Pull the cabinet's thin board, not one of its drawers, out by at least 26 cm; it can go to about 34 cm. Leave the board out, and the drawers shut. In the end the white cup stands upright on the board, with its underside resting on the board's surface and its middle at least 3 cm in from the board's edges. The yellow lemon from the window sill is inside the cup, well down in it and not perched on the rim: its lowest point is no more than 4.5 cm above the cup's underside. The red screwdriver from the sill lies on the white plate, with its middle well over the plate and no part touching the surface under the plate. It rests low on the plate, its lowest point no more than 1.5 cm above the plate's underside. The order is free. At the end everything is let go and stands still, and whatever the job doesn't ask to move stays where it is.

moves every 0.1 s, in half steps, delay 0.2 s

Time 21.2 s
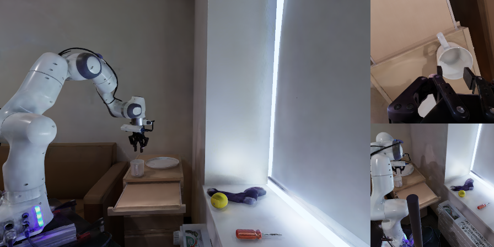C507 R423590571496600506407494535043e384472469

R511516533490506490500
R515514528490506490500
R517514523490506490500
R518514520490506490500
R518514520492506489500
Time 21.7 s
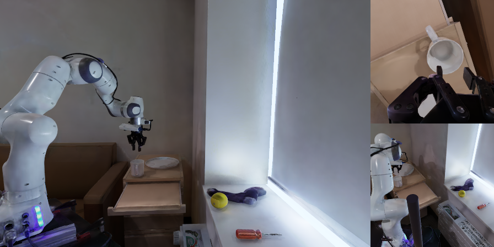C507 R419590578495600504407494537043e383476473

R518514520492506489500
R520516516492504489500
R524516510492504489500
R526516506492504489500
R529516503492504489500
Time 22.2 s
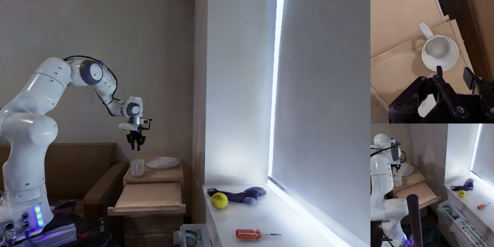C507 R417590581495600503408494538043e383478475

R529514503492504489500
R529514503492504489500
R523514506493502492500
R514510506496502493500
R509506504
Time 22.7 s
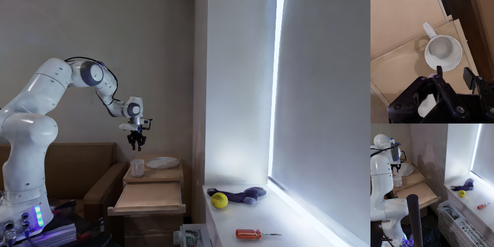C507 R419591581498600501408498540043e383479476

hold
R499496498
R498494496
R498494496
R498496496
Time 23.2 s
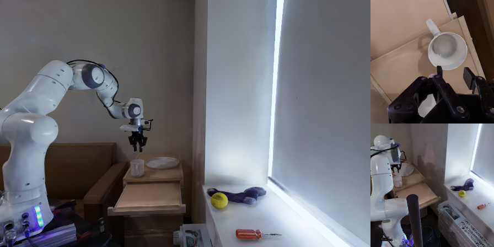C507 R421593582501600500408501540043e383481478

R497496495
R497496495
R497496495
R497496495
R497496495
R497498495
R497498495
R497500495
R498502496
R498502496
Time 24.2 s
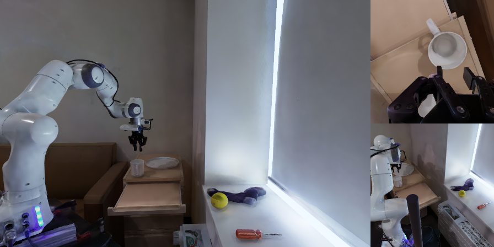C507 R421592582501600500408501540043e383481477

hold
hold
hold
hold
hold
